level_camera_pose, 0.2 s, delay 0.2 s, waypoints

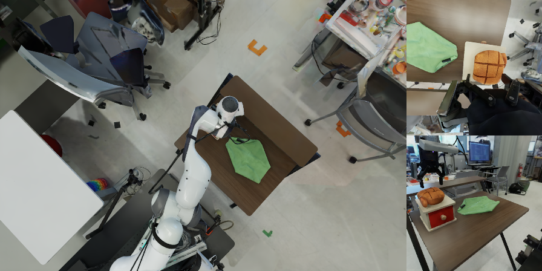R 94 1337 261, -4 100 3, -80 -5 60, 89. Camera 1517, 0 99 12, 100 0 0
R523834315496600503420495560089

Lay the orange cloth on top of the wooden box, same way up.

hold
